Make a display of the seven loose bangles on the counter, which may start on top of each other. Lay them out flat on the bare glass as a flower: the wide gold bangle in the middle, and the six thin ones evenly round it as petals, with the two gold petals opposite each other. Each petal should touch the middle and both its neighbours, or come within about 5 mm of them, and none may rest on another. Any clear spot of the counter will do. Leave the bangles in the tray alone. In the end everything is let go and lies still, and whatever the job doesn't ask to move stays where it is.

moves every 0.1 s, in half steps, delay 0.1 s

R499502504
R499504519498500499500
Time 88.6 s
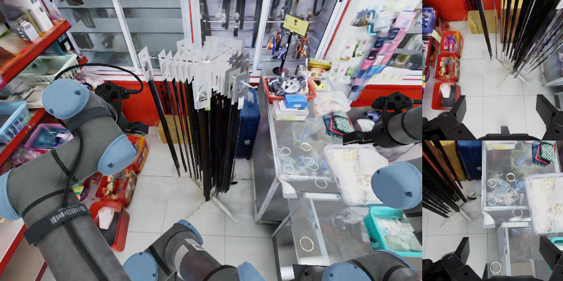C551 R618637356505589545600498492088 L433631366500587549600504494087

R498510540495500497500
R497518566491498497500
R497528587489498497500
R499542607487498498500
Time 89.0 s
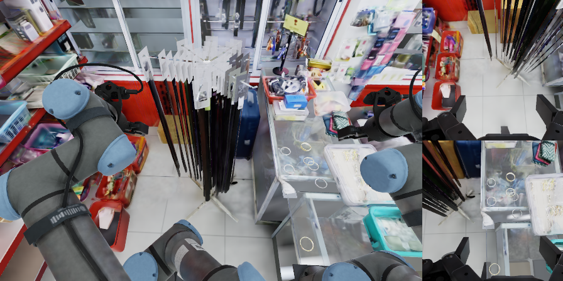C551 R617640366506591541600496493088 L433631366500587549600504494087

R501558621486498496500
R505578634484498496500
R510598643482498495500
R518620649479498498500
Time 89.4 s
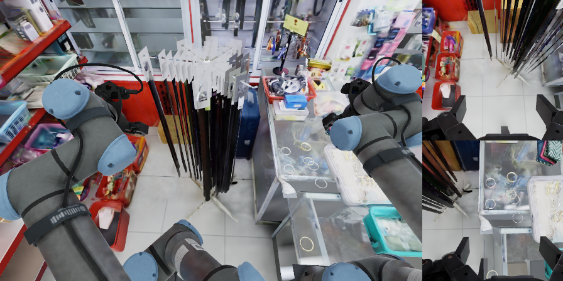C551 R618653389508594532600493495088 L433631366500587549600504494087

R525644651479496498500
R533668645479496500500
R541690634479496498500
R547706622477498501500
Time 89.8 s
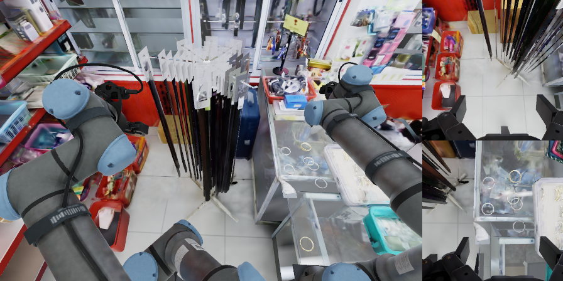C551 R624682415509598519600492498088 L433631366500587549600504494087

R551720606477498501500
R555728586480498502500
R555730565482496501500
R555726544482498503500
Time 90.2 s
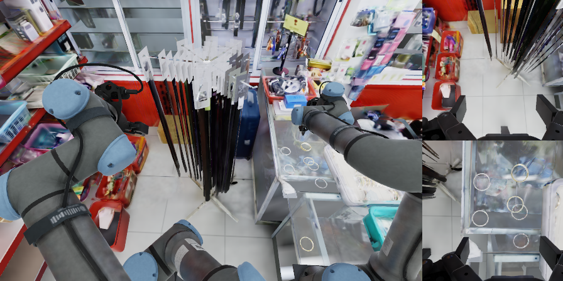C551 R633723432508600505600492501088 L433631366500587549600504494087

R550716527483498505500
R546696513485498505500
R539672503489498503500
R532642496490498503500
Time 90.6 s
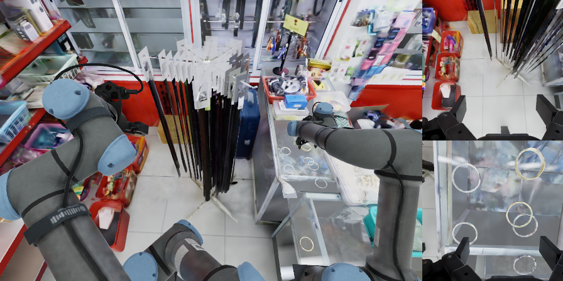C551 R642760436505600496600495503088 L433631366500587549600504494087

R523606493492500502500
R515564495
R505528496
R502508499
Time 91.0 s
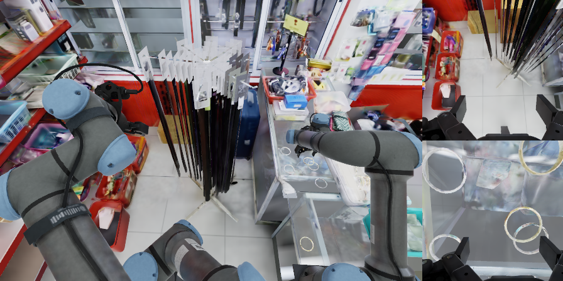C551 R645774435504600492600496503088 L433631366500587549600504494087

hold
hold
hold
R504512501500502500460
R507520502500504500460
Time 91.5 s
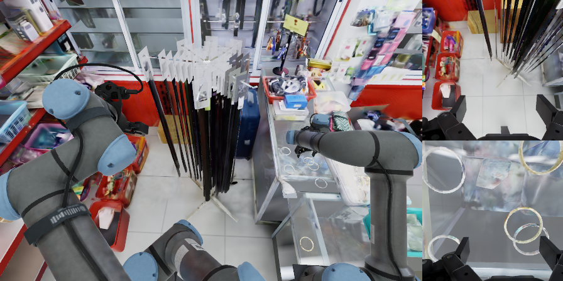C551 R645774434504600492600496503087 L433631366500587549600504494087

R509526503499506498460
R507526504499506498460
R509526502499506498460
R506526500498506499469
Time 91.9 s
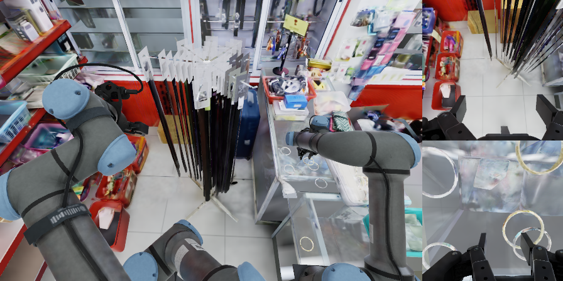C551 R646779435505600492600495500039 L433631366500587549600504494087

R506524500498506499483
R504524499498506499500
R504516499
R504516499
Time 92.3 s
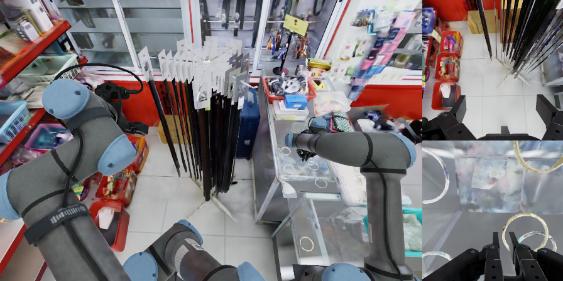C551 R647783435505599490600494496015 L433631366500587549600504494087

R504516499500502500500
R504516499
R502508499
R501504502
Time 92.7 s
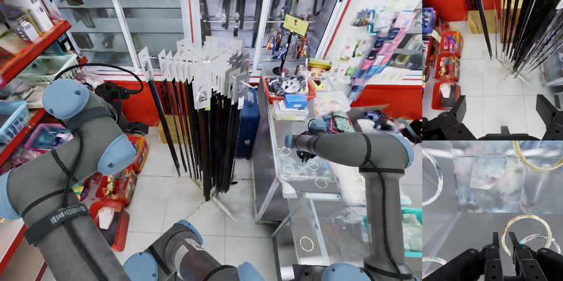C551 R647786434505599490600494496015 L433631366500587549600504494087

hold
hold
hold
hold
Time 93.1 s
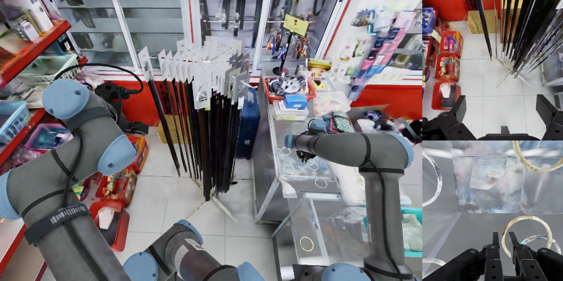C551 R647786435505599490600494496015 L433631366500587549600504494087

R500500500500502500485
R500500500500502500485
R500500500500500500486
R500500500500500500495
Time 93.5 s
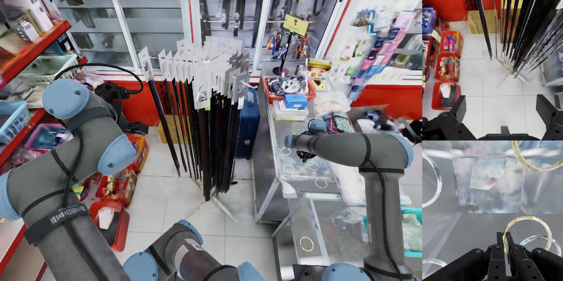C551 R647786435505599490600494495005 L433631366500587549600504494087

R500500500500500500495
R500500500500500500495
hold
hold
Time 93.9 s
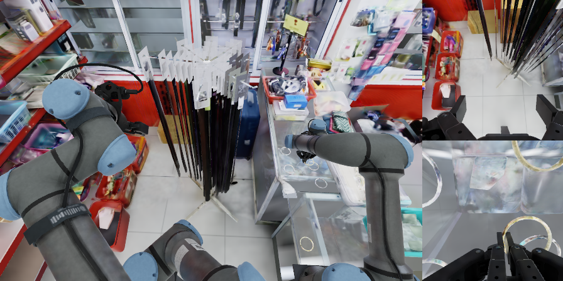C551 R647786435505599490600494495005 L433631366500587549600504494087

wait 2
R500492500
R500482500
R500464500
R500450500
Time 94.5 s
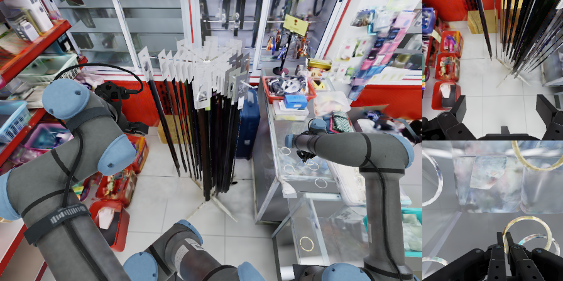C551 R647784435505599490600494495005 L433631366500587549600504494087

R500462500
R500482500
hold
hold
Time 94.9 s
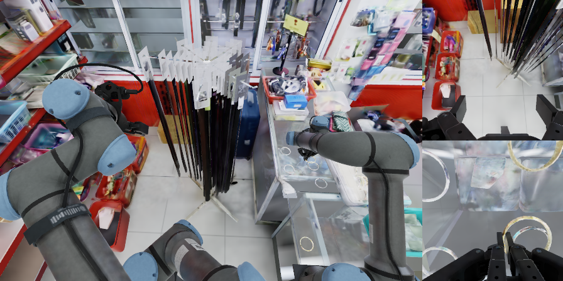C551 R647779434505599490600494495005 L433631366500587549600504494087

R520504519507500502495
R557518552517502509495
R576524565520500511495
R550520539512500507495
R516508512
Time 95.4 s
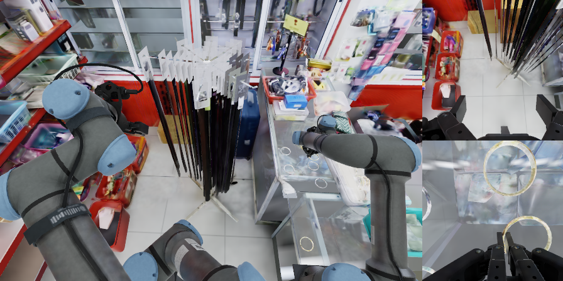C551 R657782443500600500600500495005 L433631366500587549600504494087

hold
hold
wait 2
R500508500
R500512500
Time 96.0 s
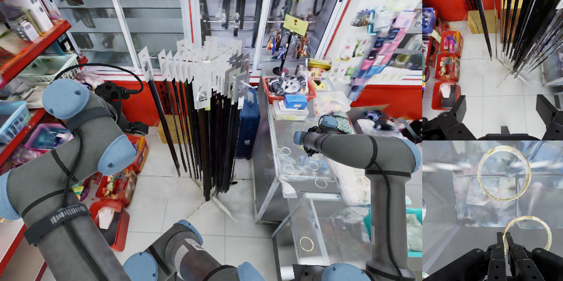C551 R657782443500600500600500495005 L433631366500587549600504494087

R500518500
R500520500
R500516500
R501510502
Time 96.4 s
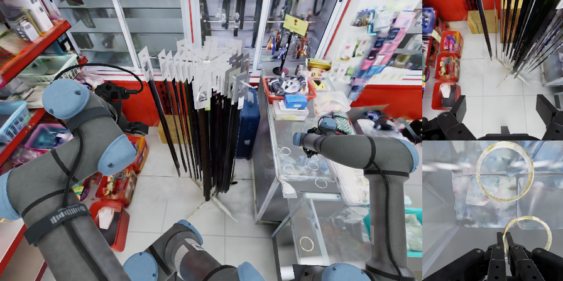C551 R657786443500600500600500495005 L433631366500587549600504494087

R501504502
hold
hold
R500500500500500500514
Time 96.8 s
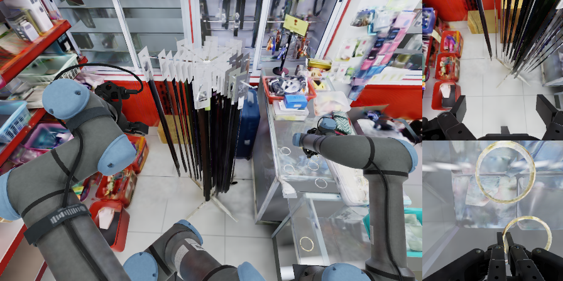C551 R657786443500600500600500495005 L433631366500587549600504494087

R500500500500500500510
R500492500500500500510
R500482500
R498462488
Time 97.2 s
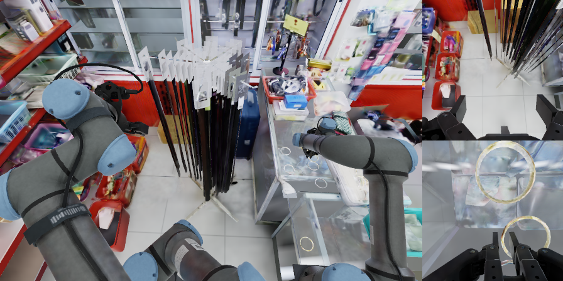C551 R657785443500600500600500495015 L433631366500587549600504494087

R497446478
R498460480
R500480494
hold
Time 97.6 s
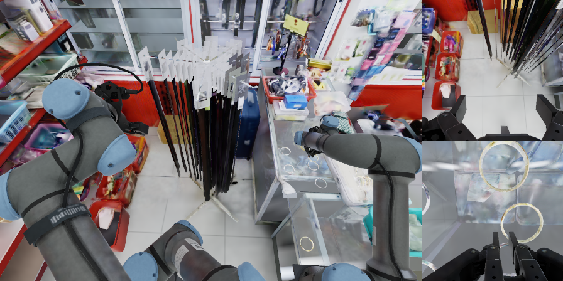C551 R657779440500600500600500495015 L433631366500587549600504494087

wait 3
R501500489
R500504460
R498510419
R496512382
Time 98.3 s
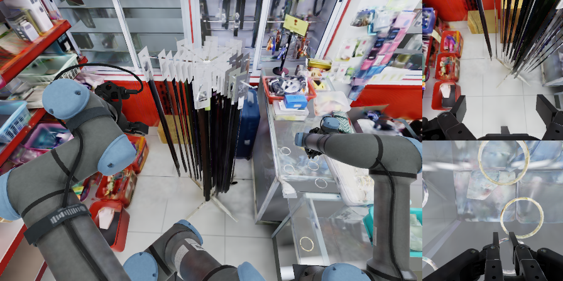C551 R657780434500600499600500495015 L433631366500587549600504494087

R492510356
R490506344
R490500350
R491498373
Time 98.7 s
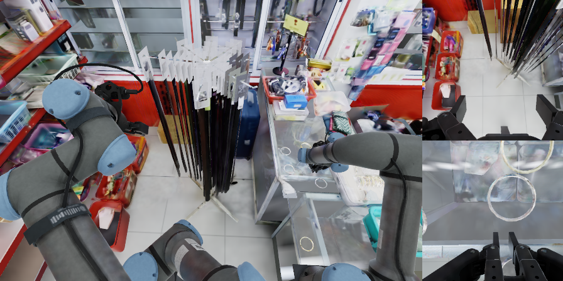C551 R655782407500600499600500495015 L433631366500587549600504494087

R493496414
R497496461
R500498492
hold
